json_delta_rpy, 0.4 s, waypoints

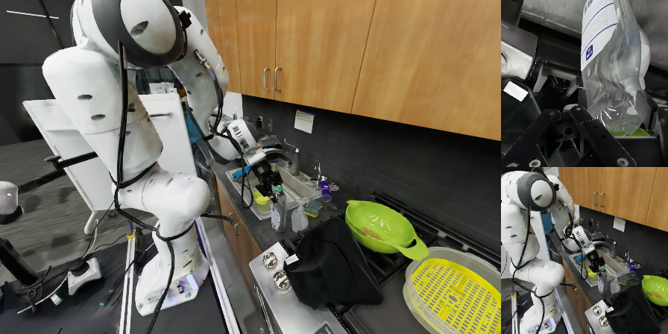R 392 22 312, 23 -56 -79, 92 39 0, 53. Camera 38 -426 760, 40 78 -47, 88 -48 -4

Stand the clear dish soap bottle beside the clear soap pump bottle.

{"arm": {"position": {"x": -2.6, "y": 3.7, "z": -18.0}, "rotation": {"roll": 1.4, "pitch": 0.4, "yaw": -0.2}, "grip": 0.15}}
